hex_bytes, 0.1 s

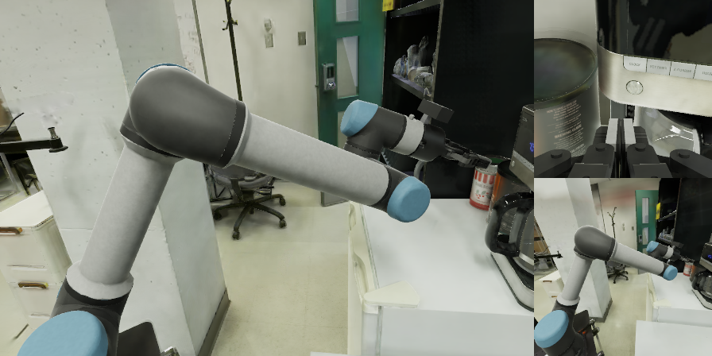R 426 276 643, 91 40 -4, -4 0 -100, 1. Camera 529, -4 39 92, 100 10 0

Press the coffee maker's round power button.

80680081D80180E802FF1
